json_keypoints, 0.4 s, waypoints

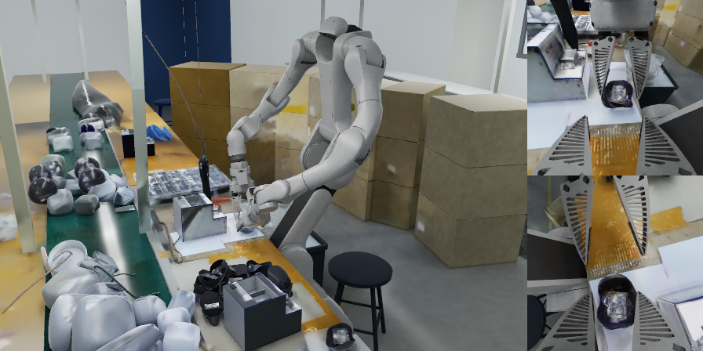R 316 -102 63, -3 34 -94, 98 -19 -10, 71. L 331 -22 68, -8 -74 -67, -100 6 5, 90. Camera 873 1625 916, -32 -88 -34, -94 34 0
{"right": {"points": [319.6, -142.7, 175.9, 271.5, -93.2, 67.7, 360.4, -110.2, 58.7]}, "left": {"points": [339.8, 66.6, 148.3, 275.8, -19.1, 71.0, 385.3, -25.3, 65.2]}}

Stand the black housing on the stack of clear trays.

{"right": {"points": [326.5, -133.5, 173.7, 264.6, -86.8, 65.2, 379.5, -103.1, 55.2]}, "left": {"points": [340.6, 88.9, 158.9, 276.3, 3.0, 82.1, 385.6, -3.0, 75.7]}}
